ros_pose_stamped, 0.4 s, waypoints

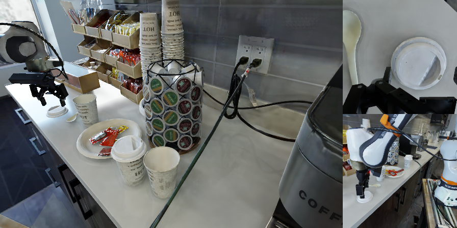R 511 191 38, 1 0 -100, -29 96 0, 89. Camera 2 -615 456, 78 35 -52, 40 -92 -3
pose: {position: {x: 0.5108, y: 0.1909, z: 0.0380}, orientation: {x: -0.146, y: 0.989, z: 0.000, w: 0.003}}
gripper: {position: 0.0886}

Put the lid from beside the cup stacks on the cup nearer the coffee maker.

pose: {position: {x: 0.5148, y: 0.1918, z: 0.0095}, orientation: {x: -0.147, y: 0.989, z: 0.001, w: 0.002}}
